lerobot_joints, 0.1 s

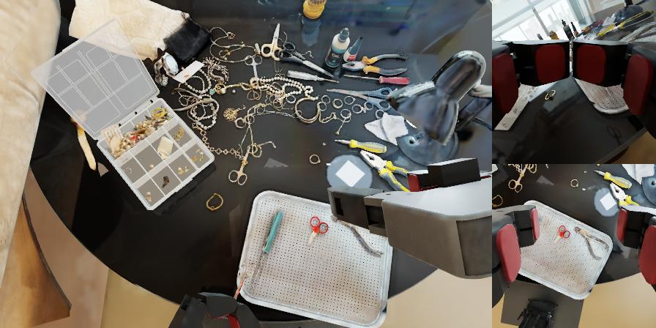R joints 58 90 -12 -96 -50 -74 -103, 364 -127 246, 30 6 -95, 17 -98 -1, 106. L joints -19 -67 154 -113 154 53 -83, 214 88 126, 88 -45 -15, -46 -73 -50, 1. Camera 253 93 753, 30 -3 -95, -2 -100 3
{"right_j1.pos": 57.5, "right_j2.pos": 90.0, "right_j3.pos": -11.6, "right_j4.pos": -96.0, "right_j5.pos": -50.0, "right_j6.pos": -73.8, "right_j7.pos": -102.9, "right_grip.pos": 100, "left_j1.pos": -19.4, "left_j2.pos": -66.5, "left_j3.pos": 154.0, "left_j4.pos": -112.8, "left_j5.pos": 154.0, "left_j6.pos": 52.8, "left_j7.pos": -83.2, "left_grip.pos": 1}

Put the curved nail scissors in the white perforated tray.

{"right_j1.pos": 57.5, "right_j2.pos": 90.0, "right_j3.pos": -11.6, "right_j4.pos": -96.0, "right_j5.pos": -50.0, "right_j6.pos": -73.8, "right_j7.pos": -102.9, "right_grip.pos": 100, "left_j1.pos": -18.2, "left_j2.pos": -70.1, "left_j3.pos": 154.8, "left_j4.pos": -115.8, "left_j5.pos": 154.4, "left_j6.pos": 46.8, "left_j7.pos": -77.8, "left_grip.pos": 0}
